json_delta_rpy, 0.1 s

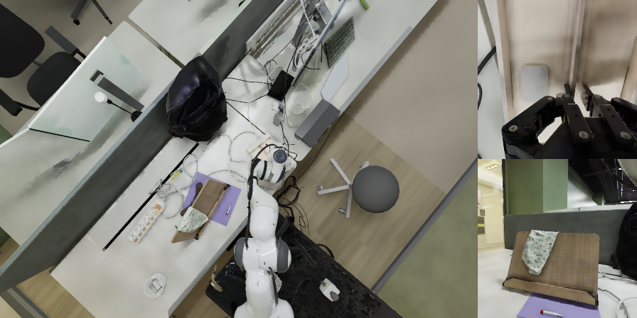R 380 -608 28, -1 -3 -100, 17 98 -4, 22. Camera 484 -412 1295, 4 -5 -100, -77 -64 0

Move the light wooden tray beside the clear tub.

{"arm": {"position": {"x": 0.1, "y": -0.2, "z": 0.5}, "grip": 0.25}}
